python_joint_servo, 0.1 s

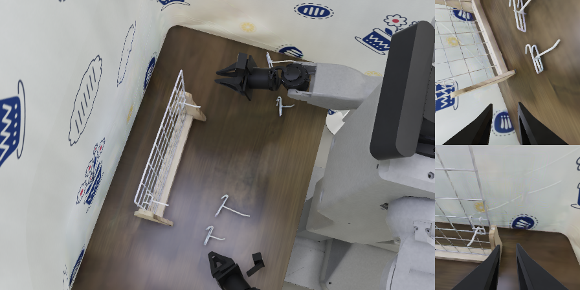R joints 32 -7 1 123 -6 -20 1, 447 -212 269, 94 10 -32, 10 -100 -1, 20. L joints -40 36 -5 -110 -79 -17 2, 329 250 128, 71 -49 -51, -35 38 -85, 30. Camera 311 264 1431, 7 -24 -97, -96 -28 0
right.servo_j([0.551, -0.119, 0.012, 2.148, -0.102, -0.353, 0.010])
right.gripper.move(0.020)
left.servo_j([-0.702, 0.636, -0.081, -1.919, -1.374, -0.288, 0.031])
left.gripper.move(0.030)

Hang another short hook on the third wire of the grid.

right.servo_j([0.548, -0.090, -0.010, 2.176, -0.122, -0.437, -0.013])
left.servo_j([-0.664, 0.660, -0.160, -1.953, -1.567, -0.205, 0.170])
